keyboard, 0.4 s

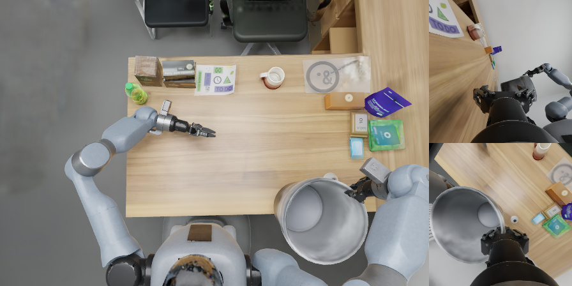R 458 992 -53, -8 99 -11, 67 14 73, 16. L 9 1181 169, 97 6 -23, -1 -96 -29, 103. Camera 2089, 0 99 11, 100 0 0

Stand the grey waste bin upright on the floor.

R> d13 f8 s49 k4 q16 l1 x16
